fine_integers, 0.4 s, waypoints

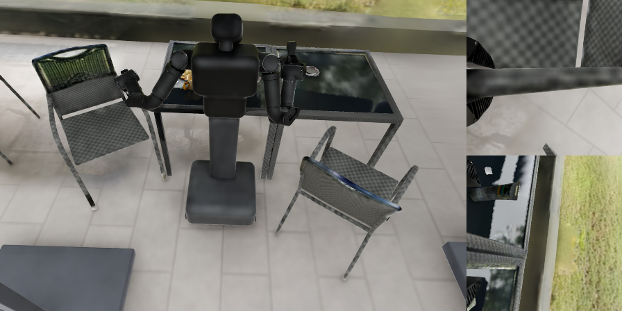R 368 -338 231, 92 25 -29, 26 -97 0, 94. L 271 619 -83, 43 23 -88, 58 -81 7, 29. Camera -1376 -23 1299, 64 -2 -76, 1 -100 4
36777,-33765,23074,-23787,-3128,-17716,9440,27144,61937,-8292,-28141,-9284,-7521,2914

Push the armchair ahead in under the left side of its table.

36777,-33765,23074,-23787,-3128,-17716,9440,32699,69413,-7145,-28119,-10000,-6972,58
